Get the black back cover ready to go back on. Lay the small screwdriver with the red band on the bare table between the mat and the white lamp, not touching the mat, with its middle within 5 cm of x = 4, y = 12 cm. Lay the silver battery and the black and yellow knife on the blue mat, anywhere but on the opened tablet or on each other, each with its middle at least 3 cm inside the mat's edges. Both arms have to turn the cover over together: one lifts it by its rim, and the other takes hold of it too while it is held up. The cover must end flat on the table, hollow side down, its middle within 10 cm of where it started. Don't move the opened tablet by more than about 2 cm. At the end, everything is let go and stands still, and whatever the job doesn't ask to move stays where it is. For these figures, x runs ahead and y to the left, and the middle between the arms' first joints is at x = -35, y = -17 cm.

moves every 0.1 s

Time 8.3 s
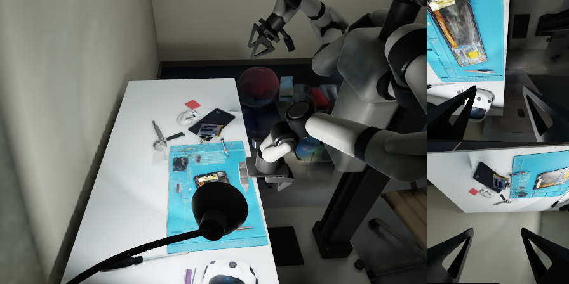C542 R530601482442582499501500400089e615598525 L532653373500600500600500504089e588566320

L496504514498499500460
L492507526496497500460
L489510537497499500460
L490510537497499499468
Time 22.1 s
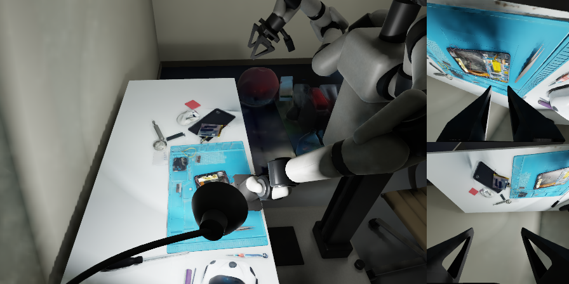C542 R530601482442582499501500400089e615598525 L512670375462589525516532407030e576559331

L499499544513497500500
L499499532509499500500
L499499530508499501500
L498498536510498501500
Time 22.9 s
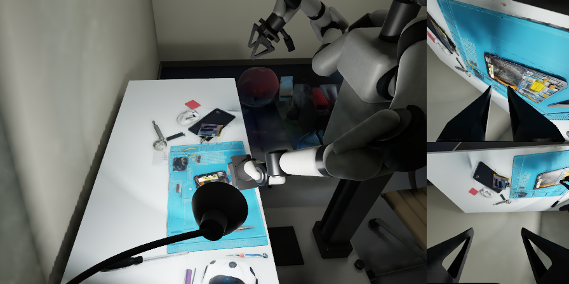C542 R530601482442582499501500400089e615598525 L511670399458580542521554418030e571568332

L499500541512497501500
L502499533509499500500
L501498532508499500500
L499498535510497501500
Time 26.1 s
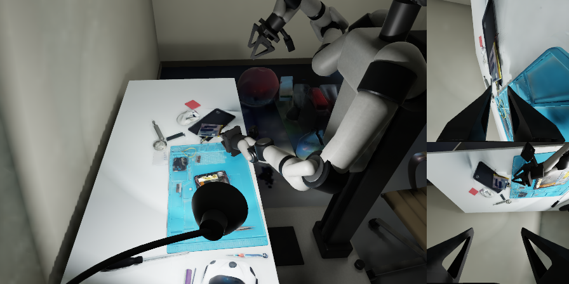C542 R530601482442582499501500400089e615598525 L506679460446544572526590465030e562616357

L498498502
L498498502
L499498502
L499498502
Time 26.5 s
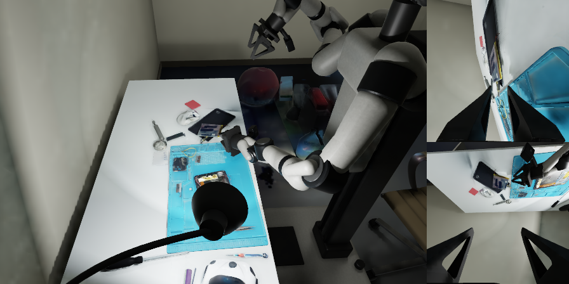C542 R530601482442582499501500400089e615598525 L506679460446543572526590465030e562616357

hold
hold
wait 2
L497505506
L495511512
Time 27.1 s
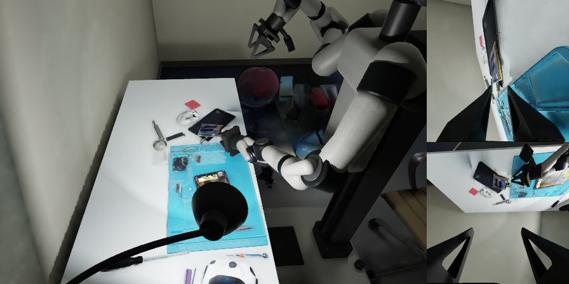C542 R530601482442582499501500400089e615598525 L505681461445543572526590465030e561617359

L492510516
L492506518
L495503511
L495501510e503508508
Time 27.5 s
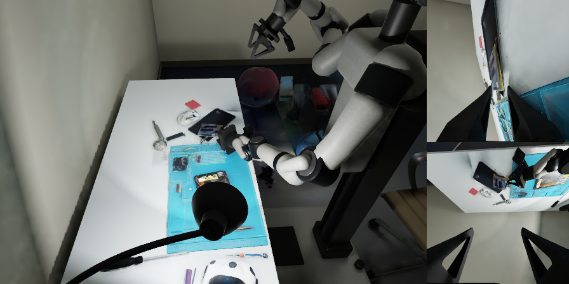C542 R530601482442582499501500400089e615598525 L502682467445542572525591466030e561619365

L494501510e503508508
L495502508
L501497504501500499470
L501492500500500500470
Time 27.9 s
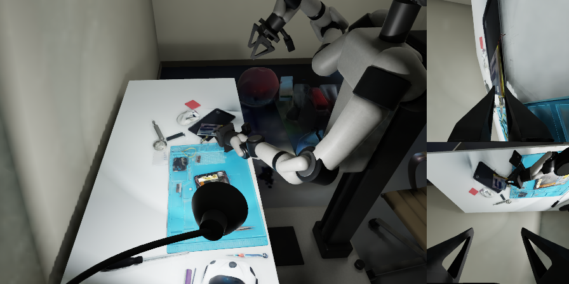C542 R530601482442582499501500400089e615598525 L500681470445541573525591467012e561621367

L500489498500500500484
L501493495498500499495
L500499493
L500504493
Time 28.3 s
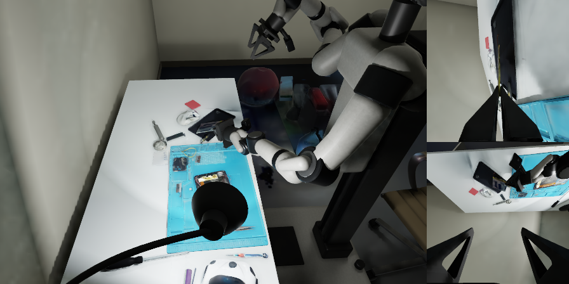C542 R530601482442582499501500400089e615598525 L499677470445540573523592468004e561620365

L501505495
L502505496
L502505496
L502505496
L502505496
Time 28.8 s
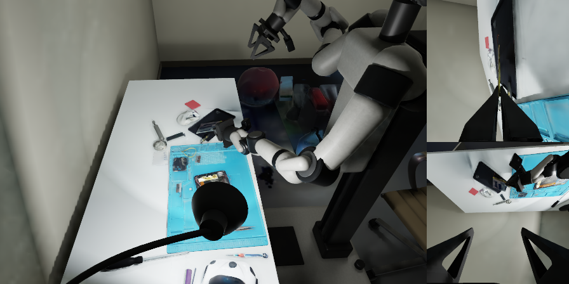C542 R530601482442582499501500400089e615598525 L500677470445540573524591467004e561620365

L502504497
L501502499
L500502499
L500502499
L500502499
hold
L500502499
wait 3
L501479498504500502497
L501456497507499505497
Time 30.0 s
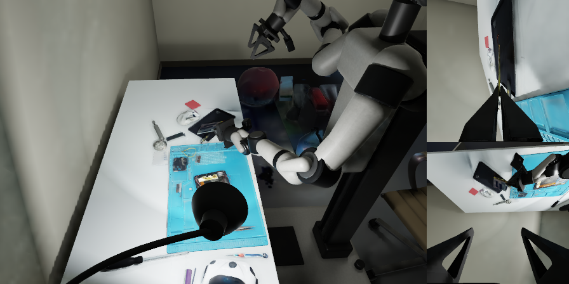C542 R530601482442582499501500400089e615598525 L501675468445540573525591468004e561619362

L507460485506499505497
L508471477505498505497
L512484471503498504497
L513491468502497502497
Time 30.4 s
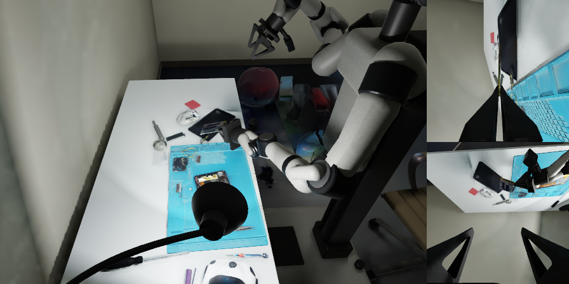C542 R530601482442582499501500400089e615598525 L505669457442537572523593471004e564615351

L515489471503498502497
L513487471504498503497e518495473
L512492469503497503497e521497474
L515496470503496503497
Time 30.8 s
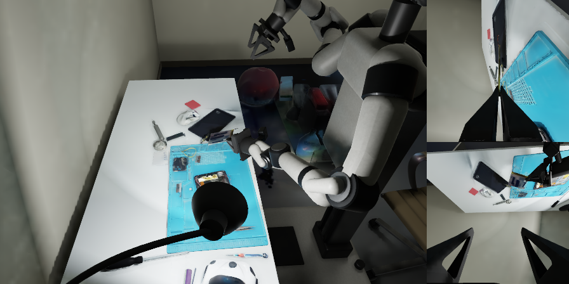C542 R530601482442582499501500400089e615598525 L512670444439538570525593472004e571612341

L513496470503495503497
L510501476503496503497
L509506483503497503497
L508508489502498503497e519513494
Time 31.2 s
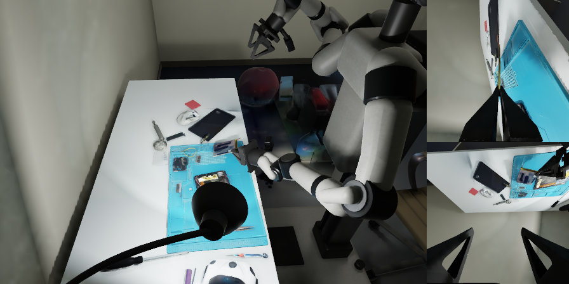C542 R530601482442582499501500400089e615598525 L517674434435537566526593474004e577612336

L503503493502499503497e517513495
L500504497502499502497
L499503503502500502497
L498500505502501502497
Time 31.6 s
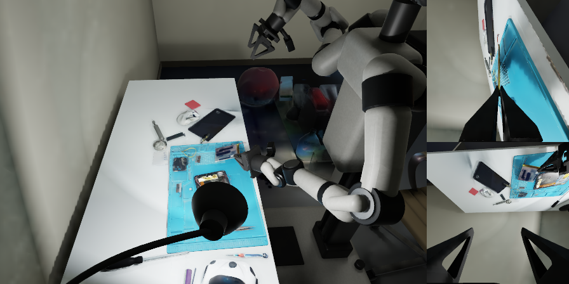C542 R530601482442582499501500400089e615598525 L518677432433535566525594475004e581616335

L498499504502501501527e506508501
L498497503502500502527e506507500
L499495503502500502521
L497490505502501503500
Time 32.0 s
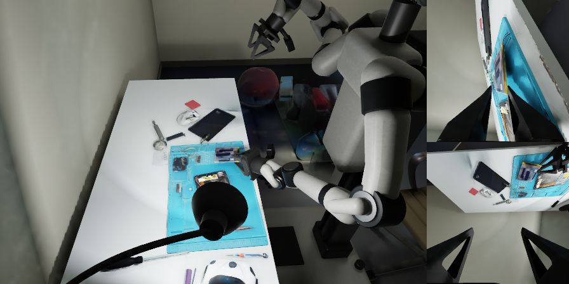C542 R530601482442582499501500400089e615598525 L518680431434537565527593475029e582617335

L496489506502501503500
L497492504502500503500
L498494502
L500501502496500496500
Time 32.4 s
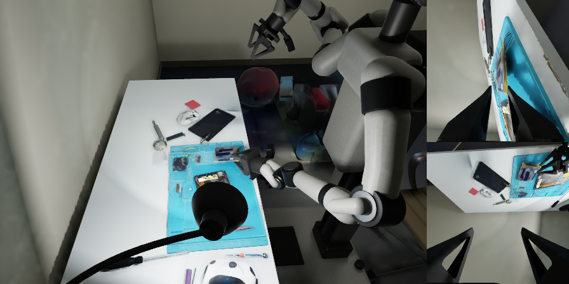C542 R530601482442582499501500400089e615598525 L518679431433536565526593475029e582617335

L500505501493500492500
L499506500492500492500
L499504499495500496500
L501504500496500496500
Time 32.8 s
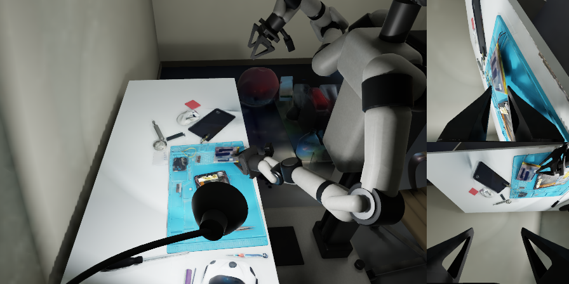C542 R530601482442582499501500400089e615598525 L517681431437547562533588466029e581615335

L501505500496500494500e501500499
L501504500495499494500
L501504500495499494500
L500505499495500494500
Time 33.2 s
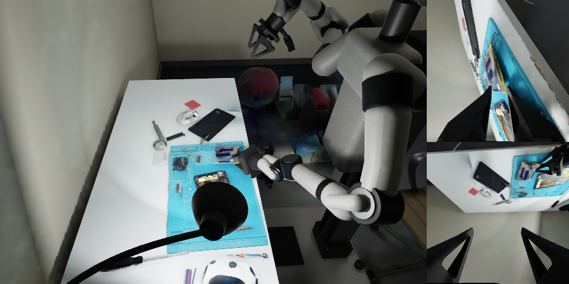C542 R530601482442582499501500400089e615598525 L518683431441556558540583460029e580615335

L499502500497500497500
hold
hold
hold
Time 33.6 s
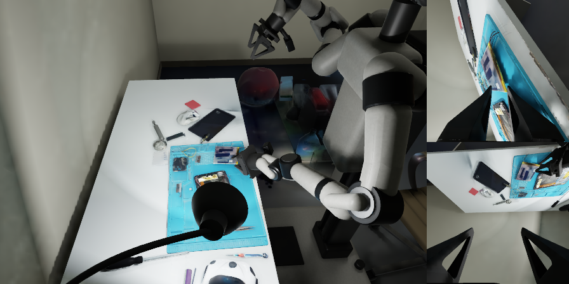C542 R530601482442582499501500400089e615598525 L518683431442558557541581459029e580614335

L507499494
L514499488
L519492482
L517485478
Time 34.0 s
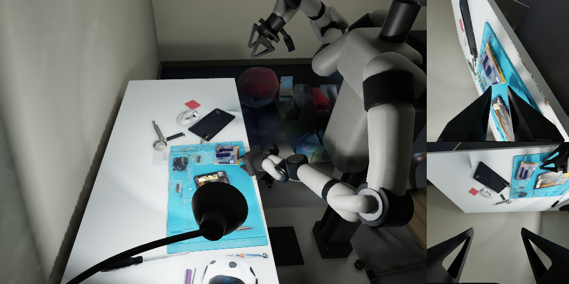C542 R530601482442582499501500400089e615598525 L523681428443558558542581459029e582611332

L506469490497498497500
L495462499494497494500
L483474513492496490500
L477492522491496488500
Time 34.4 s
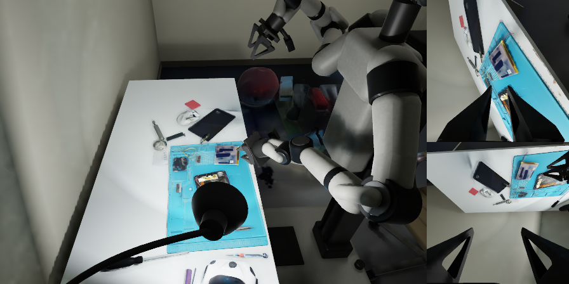C542 R530601482442582499501500400089e615598525 L521670429447569550551572454029e579604330

L483502520494497491500
L481501521494497491500
L477504521491495488500
L478500520493496492500
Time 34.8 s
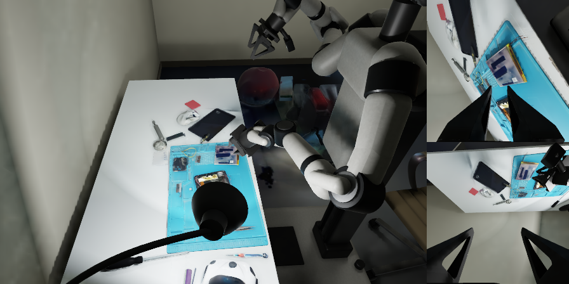C542 R530601482442582499501500400089e615598525 L514671438456581539564559450029e569609340

L480496525494498492500
L478504522491496488500
L479501519493496491500
L481496525494497492500
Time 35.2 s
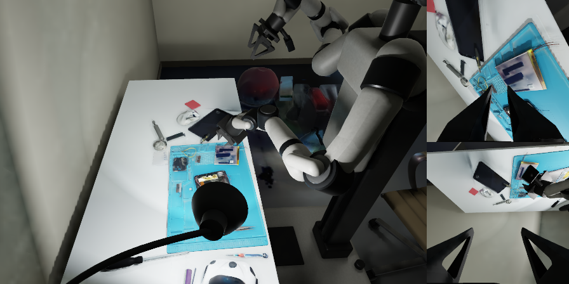C542 R530601482442582499501500400089e615598525 L507672445466590529573544447029e560610353

L479503524491496488500
L481502519493496491500
L481495524495497492500
L484501521493497490500
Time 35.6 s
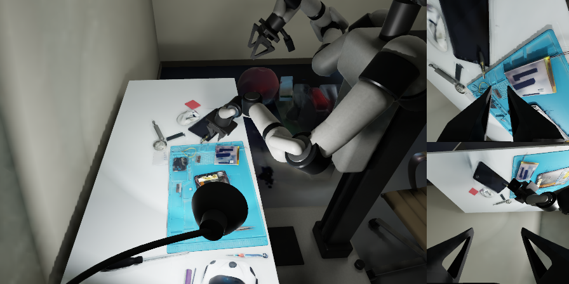C542 R530601482442582499501500400089e615598525 L500674452478596516581527448029e553609367

L482501520493496490500
L490496516497499495500
L493498513498499496500
L492503508497498495500
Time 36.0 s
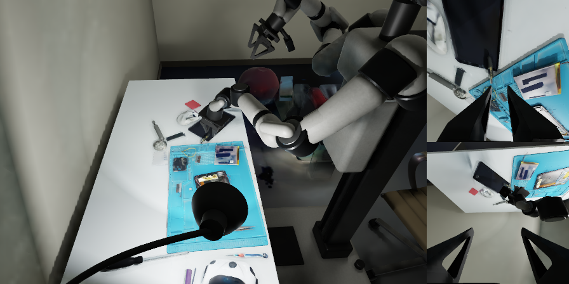C542 R530601482442582499501500400089e615598525 L495674458486599510584517449029e549607379

L490502508496498494500
L493498511497500496500
L495498509498500497500
L496500506499499497500
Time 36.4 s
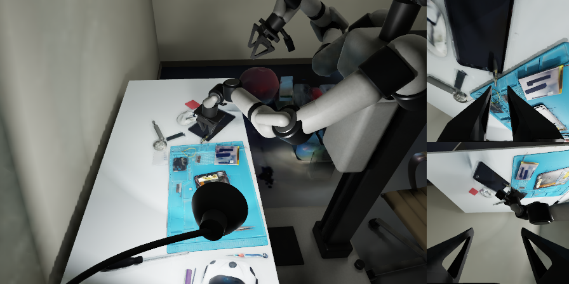C542 R530601482442582499501500400089e615598525 L493674461491599506586510449029e548604387

L495501503499499498500
L496501503498499498500
L497501503498499498500
L495499504498499498500
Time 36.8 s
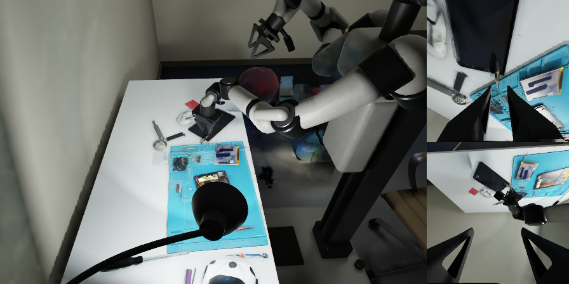C542 R530601482442582499501500400089e615598525 L491674463495600504587507450029e548603391

L496499503
L497499501
hold
L498501497
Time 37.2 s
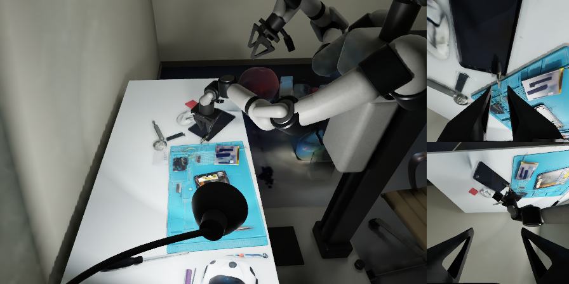C542 R530601482442582499501500400089e615598525 L491674464495600504587506450029e547602393

L498501497
L498501497
L499501498
hold
Le499495500
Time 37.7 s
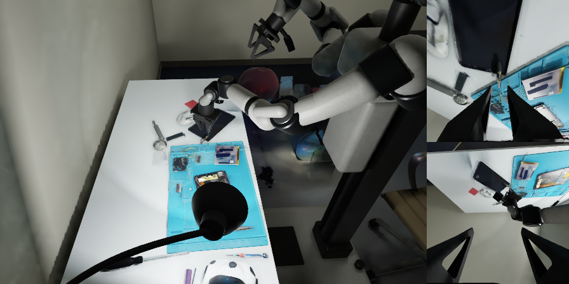C542 R530601482442582499501500400089e615598525 L490674463495600503587506451029e547602393

L498510499
L497516500501501501500e503507504
L500519502e504510504
L501518501
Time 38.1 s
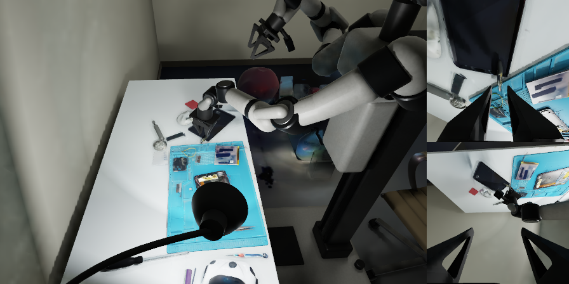C542 R530601482442582499501500400089e615598525 L489679462495600503586506450029e548603394

L499513501501501500500
L499508504
L500507503
L500506503
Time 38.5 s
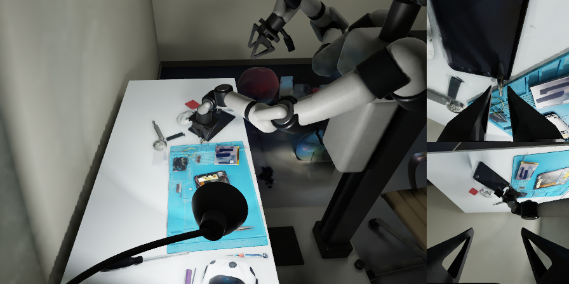C542 R530601482442582499501500400089e615598525 L488683462494600503586506449029e548604396

L501506502
L501506503
L501506502
L501506502
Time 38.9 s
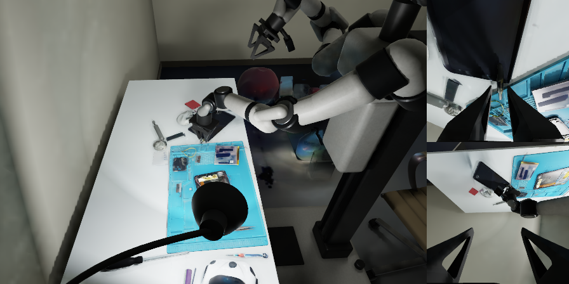C542 R530601482442582499501500400089e615598525 L488685462495600503586506449029e549605397

L500504502
L501502503501500501471
L501500503501500501471
L501500502501500500484
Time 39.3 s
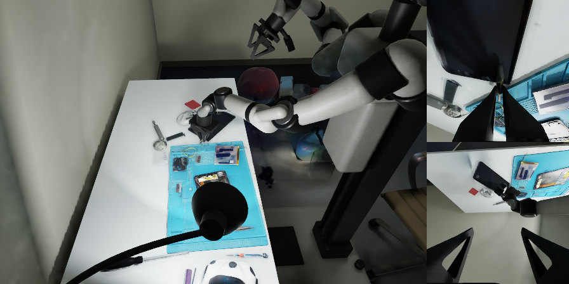C542 R530601482442582499501500400089e615598525 L488685462494600503586507449011e549605397

L500500502501500500490
L501500502500501500490
L501501501500500500490
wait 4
L501480497500498500490
L501460493500495500490
L500467481500489501490
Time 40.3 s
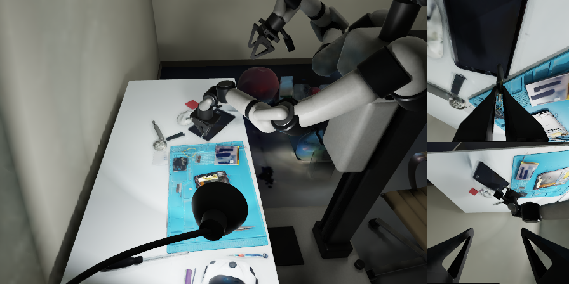C542 R530601482442582499501500400089e615598525 L489676463493600506588509454011e548604392

L500487469499484501490
L505505461498481499490
L506507462498481498490
L505502468499482499490
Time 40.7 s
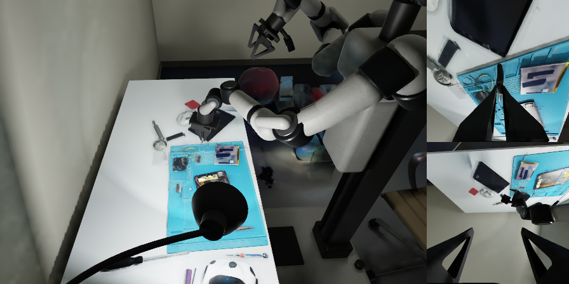C542 R530601482442582499501500400089e615598525 L489674450491600502597509478011e548605383

L506502470500482499490
L507502469500482499490
L506504467499481498490
L504503478499489499490
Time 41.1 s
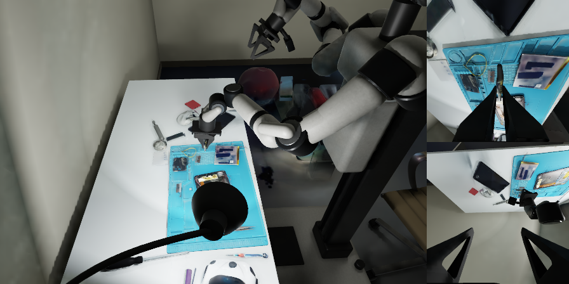C542 R530601482442582499501500400089e615598525 L491674439491600500600509502011e549607378

L503510490500495499490
L502515494501496499490
L503518493500496499490
L500515492500496499490
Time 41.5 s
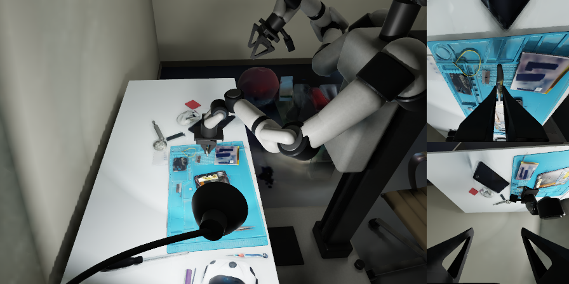C542 R530601482442582499501500400089e615598525 L493680437493600500600507506011e551610377

L500511494500497500490
L499509494
L500506496
L498505496
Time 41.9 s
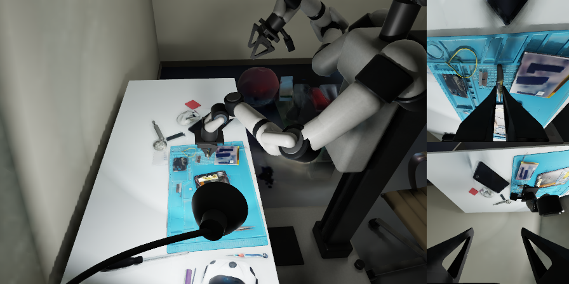C542 R530601482442582499501500400089e615598525 L493683436493600501599507508011e552612377

L497505496
L498506496
L499506497
L498505498
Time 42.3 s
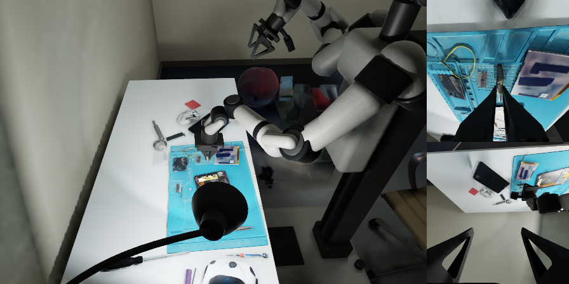C542 R530601482442582499501500400089e615598525 L493685436493600500599507508011e552613377

L498504498
L499503498499499500514
L500503497499499499510
L500503497499499499509
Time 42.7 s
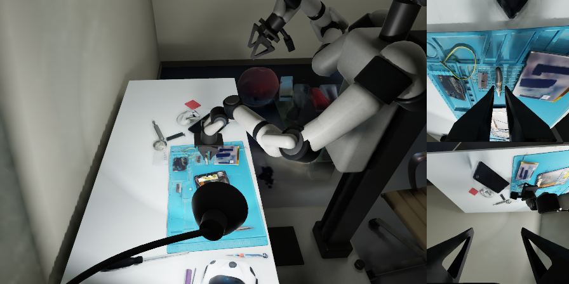C542 R530601482442582499501500400089e615598525 L493685436493600500599507508020e552613378

hold
hold
hold
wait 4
R497514505499503497460 L500492500
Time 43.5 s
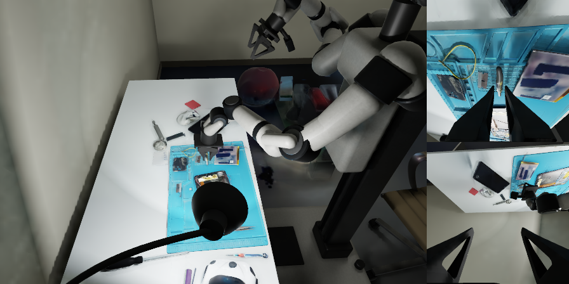C542 R530601483442582500500500400082e615598525 L493686435493600500599507509020e552613378

R494528511498507494460 L500484500
R493536513497509492460 L500479500
R497523507498505494472 L499484500
R496523507497505494489 L502488498
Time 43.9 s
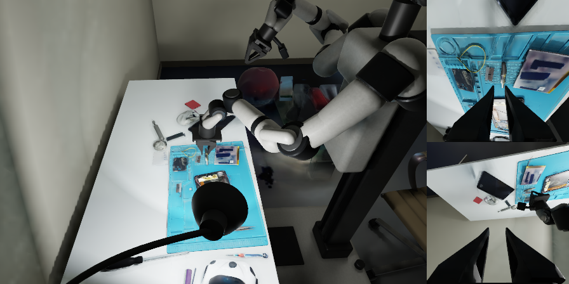C542 R527612487450586503491498400029e616600525 L491678436492600500599508510020e550610377

R494528511497507494500 L503485497
R493536514497509492500 L503482499
R495522508498506495500e497508500 L500485500
R495522508498506495500e496508500 L502495499
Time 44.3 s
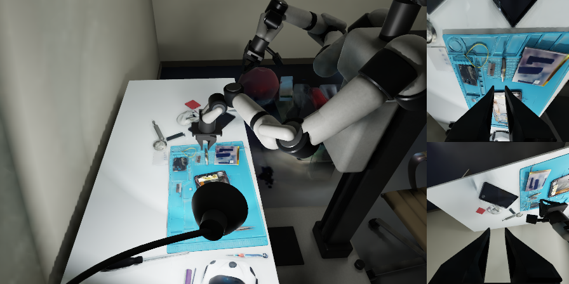C542 R526624490459591503482495402027e616602525 L491672436492600500599508510020e549607376

R492523512499508495500 L503501498
R491531514497509493500 L504502498
R494521509497506495500 L503502499
R495522508498505495500 L503502499
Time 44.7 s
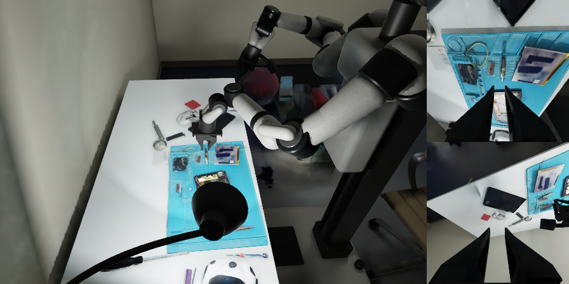C542 R523634495466594505472495404027e614603525 L491672435492600500599508510020e549606376

R493528510498507494500 L502501500
R492535513498509492500e490505502
R495522508498505495500e493507500
R493516510499506497500
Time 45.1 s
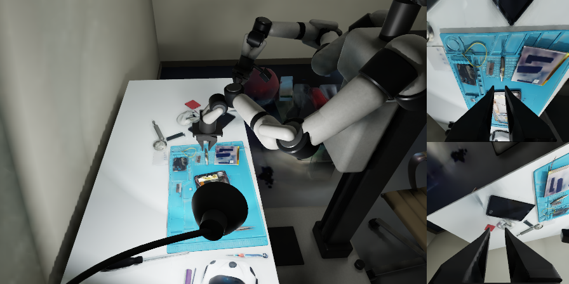C542 R522646499476597504464495407027e612604526 L492673435492600500599508509020e549606376

R490521512499507496500
R492534514497509492500
R495522508498505495500
R494521509499506495500
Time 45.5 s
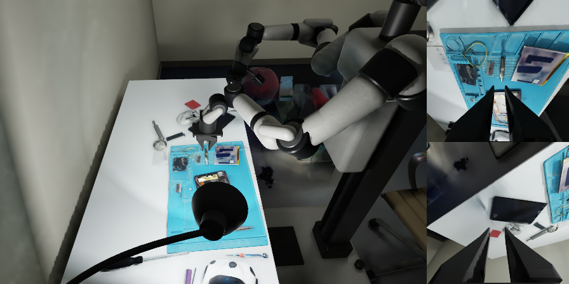C542 R518655503483599504454496411027e607601527 L492673435492600500599508510020e549606376

R492528510498507494500e484497503
R492533514498508492500e480494503
R490515509498506497500
R487507510500505499500
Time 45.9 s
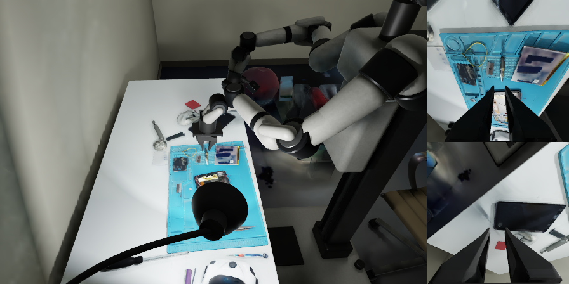C542 R517666507493600502446498416027e602599528 L492673435492600500599508510020e549606376

R492514507499504497500
R495516508500504496500
R496512507500503498500
R495508505500502499500
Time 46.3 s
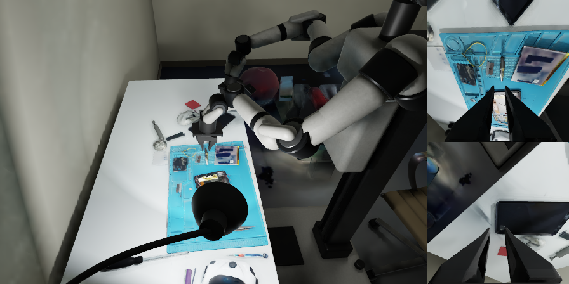C542 R516672509498600500442499419027e596594529 L492673435492600500599508510020e549606376

R496507505500503499500
R497506504
R497504503500502499500
R497504503
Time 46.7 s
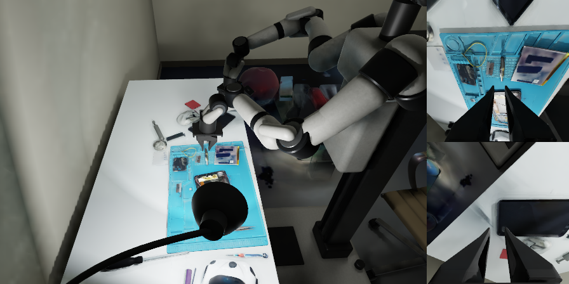C542 R515675510499600501440500420027e593590529 L492673435492600500599508510020e549606376

R497504503500501499500
R497504503500501499500
R499504503
R499502502
